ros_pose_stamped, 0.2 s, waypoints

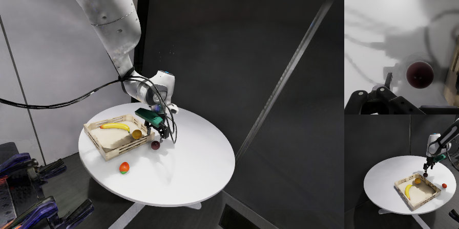R 649 -76 93, -1 0 -100, -1 100 0, 88. Camera 196 -428 532, 77 47 -44, 59 -78 20
pose: {position: {x: 0.6489, y: -0.0757, z: 0.0926}, orientation: {x: 0.007, y: -1.000, z: 0.001, w: 0.004}}
gripper: {position: 0.0876}

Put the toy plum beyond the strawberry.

pose: {position: {x: 0.6650, y: -0.0716, z: 0.0523}, orientation: {x: 0.003, y: -1.000, z: 0.008, w: -0.003}}
gripper: {position: 0.0882}
